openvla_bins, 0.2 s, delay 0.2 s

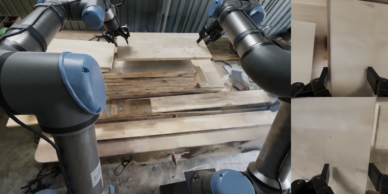R 352 -338 867, -44 44 78, 89 6 46, 62. L -137 -309 799, 23 39 89, 96 -23 -14, 62. Camera 849, 9 -56 -82

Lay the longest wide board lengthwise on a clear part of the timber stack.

134 131 134 128 128 128 179 134 131 134 128 128 128 179
